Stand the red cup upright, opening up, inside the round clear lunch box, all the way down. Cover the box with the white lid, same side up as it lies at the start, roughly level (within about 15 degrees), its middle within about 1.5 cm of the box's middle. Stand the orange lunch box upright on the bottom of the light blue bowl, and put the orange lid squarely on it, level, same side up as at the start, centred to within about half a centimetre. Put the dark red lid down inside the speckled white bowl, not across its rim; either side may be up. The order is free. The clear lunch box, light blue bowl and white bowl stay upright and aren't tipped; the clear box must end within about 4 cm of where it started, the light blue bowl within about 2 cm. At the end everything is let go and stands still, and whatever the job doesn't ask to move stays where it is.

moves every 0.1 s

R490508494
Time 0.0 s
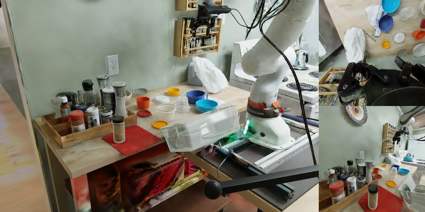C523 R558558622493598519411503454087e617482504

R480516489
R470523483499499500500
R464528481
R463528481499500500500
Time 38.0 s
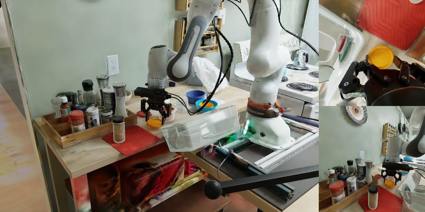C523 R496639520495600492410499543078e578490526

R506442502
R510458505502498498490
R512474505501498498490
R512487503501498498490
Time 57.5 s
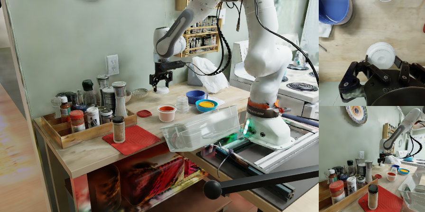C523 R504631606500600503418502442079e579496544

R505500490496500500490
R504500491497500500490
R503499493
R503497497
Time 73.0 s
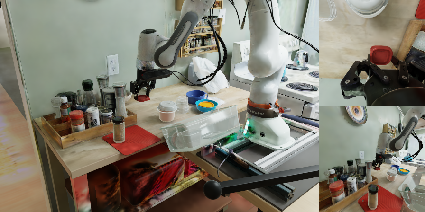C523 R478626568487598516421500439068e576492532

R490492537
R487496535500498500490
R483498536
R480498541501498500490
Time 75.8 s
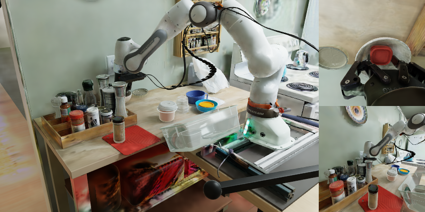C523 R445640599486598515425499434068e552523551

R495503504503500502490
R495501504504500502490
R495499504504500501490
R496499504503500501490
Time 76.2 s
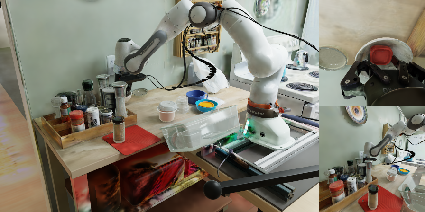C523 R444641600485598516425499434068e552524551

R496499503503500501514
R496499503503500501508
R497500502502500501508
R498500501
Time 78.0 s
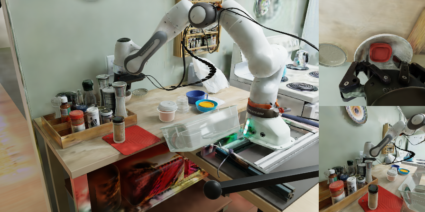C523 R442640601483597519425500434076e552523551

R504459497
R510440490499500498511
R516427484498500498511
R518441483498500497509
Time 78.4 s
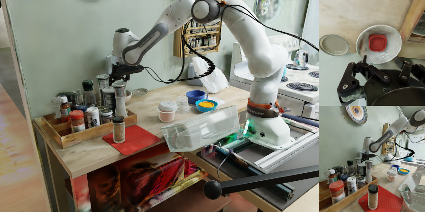C523 R440625601482596521424500435087e554518549

R520462484497500497500
R521485486497499497500
R519499488497499497500
R517503490497499497500
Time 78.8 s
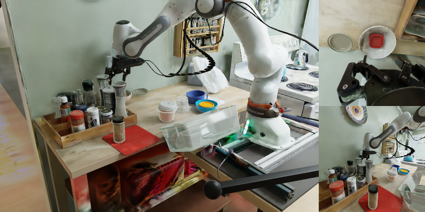C523 R442619600483596521424500435087e557513547

R514501491497499497500
R511497493497499498500
R508495495
R505495497
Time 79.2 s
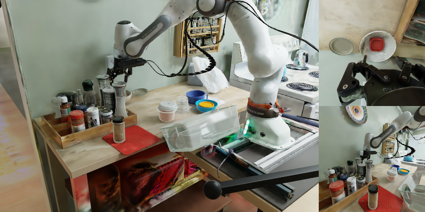C523 R445619598484597518425500434087e558512547

R503497498
hold
R499502500
R498502501
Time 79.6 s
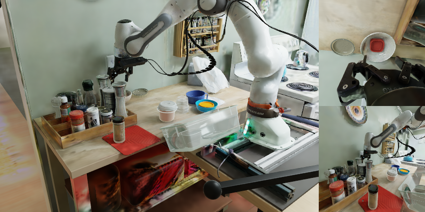C523 R446618597485597518425500434087e559511546

R498502501
R497501502
R497501502
R497501502
R497501502
R497501501
R497501501
R497501501
R497501501
R497501501
R498501501
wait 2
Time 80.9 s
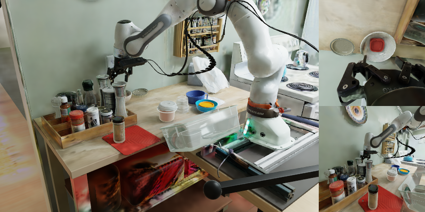C523 R445618598484597518425500434087e559511546

hold
hold
hold
hold
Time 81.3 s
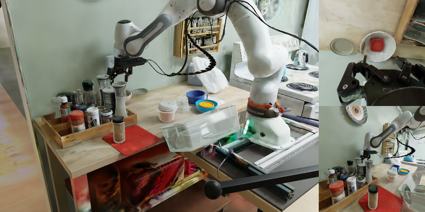C523 R445618598484597518425500434087e559511546

hold
hold
hold
hold
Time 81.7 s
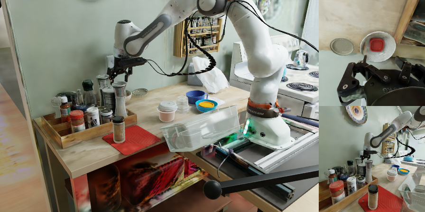C523 R445618598484597518425500434087e559511546

hold
hold
hold
hold
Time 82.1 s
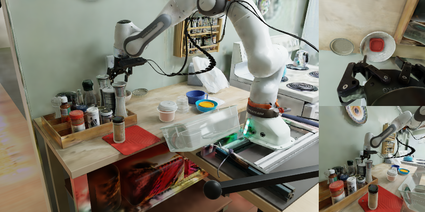C523 R445618597484597518425500434087e559511546

done
